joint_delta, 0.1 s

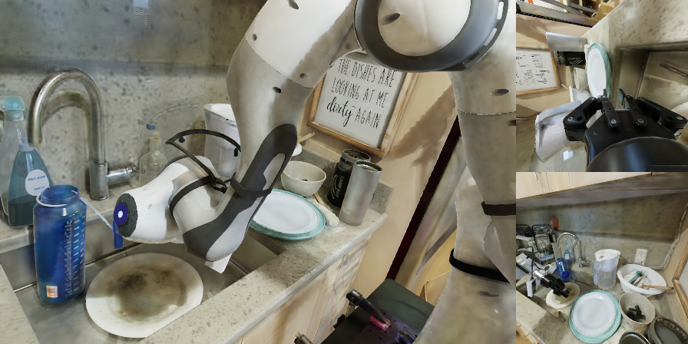R joints 37 31 -11 -123 -55 108 62, 484 14 211, 8 -90 -43, -4 43 -90, 31. Camera 40 518 661, 58 -70 -41, -71 -69 17

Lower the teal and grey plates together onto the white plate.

R494501495492492514503499
